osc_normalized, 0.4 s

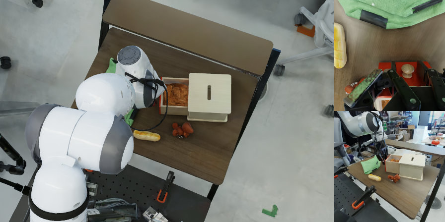R 601 65 59, 7 -16 -98, 92 39 0, 44. Camera 173 -187 1412, 28 13 -95, 43 -90 0

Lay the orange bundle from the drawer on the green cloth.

[0.001, 0.003, 0.383, 0.010, 0.006, -0.001, -0.01]
